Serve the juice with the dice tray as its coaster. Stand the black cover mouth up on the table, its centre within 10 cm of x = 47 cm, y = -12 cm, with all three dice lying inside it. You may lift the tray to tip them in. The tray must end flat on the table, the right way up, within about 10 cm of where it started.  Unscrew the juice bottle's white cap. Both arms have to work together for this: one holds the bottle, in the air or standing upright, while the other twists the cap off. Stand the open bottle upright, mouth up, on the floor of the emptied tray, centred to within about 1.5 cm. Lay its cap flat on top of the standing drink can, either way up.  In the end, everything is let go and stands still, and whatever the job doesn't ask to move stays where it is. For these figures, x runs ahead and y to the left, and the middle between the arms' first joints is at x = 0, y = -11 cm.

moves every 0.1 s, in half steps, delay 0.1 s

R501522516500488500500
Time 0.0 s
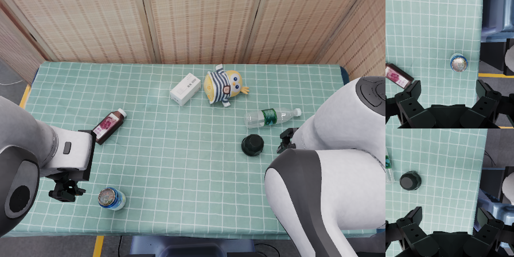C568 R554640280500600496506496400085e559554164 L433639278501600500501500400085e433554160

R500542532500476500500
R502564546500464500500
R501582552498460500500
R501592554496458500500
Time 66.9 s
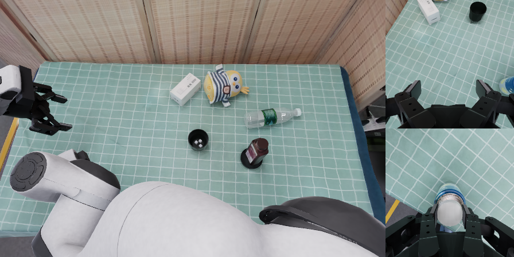C568 R429680269500600500585500552036e525559229 L407651324546587518535500406085e425548213

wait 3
R500514498
R498528500
R496534500
R492538502
R488538501
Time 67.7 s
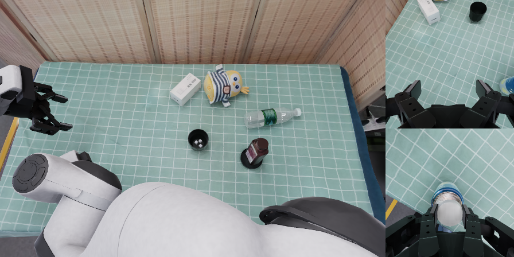C568 R430681269501600500585499553036e525559230 L407651324546587518535501406085e425548213

R484536501
R484528503
R484522503
R484516503
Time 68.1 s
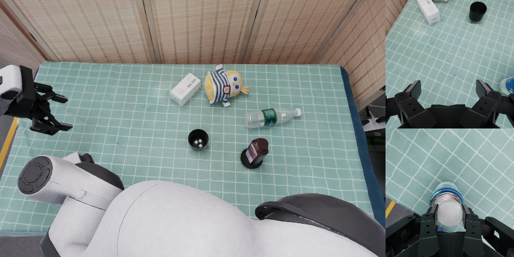C568 R431684269502600500585498553036e524560230 L407651324546587518535500406085e425548213

R484514503
R484514503500500504522
R486512501500500502522
R488510501498500502522
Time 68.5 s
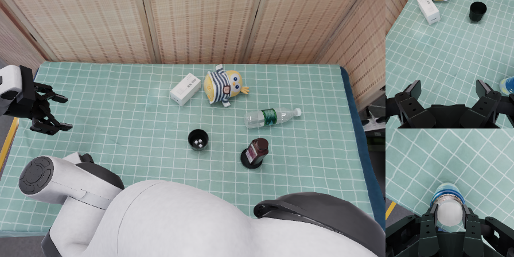C568 R430685269501600500585499553039e524560231 L407651324546587518535500406085e425548213

R492506502498500500516
R492488504
R494472506
R496444504
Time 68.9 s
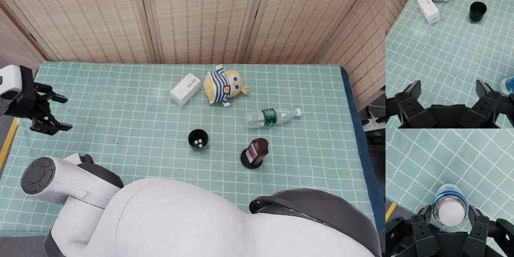C568 R429686269500600500585500552058e523561232 L407651324546587518535500406085e425548213

R502420500
R506398494
R511382488
R515404487
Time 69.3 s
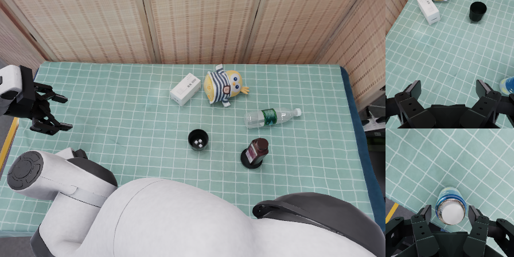C568 R427678271500600501586499552058e524560230 L407651324546587518535501406085e425548213

R517436487
R519466487494496500500
R519488487494496500500
R519494487492496500500
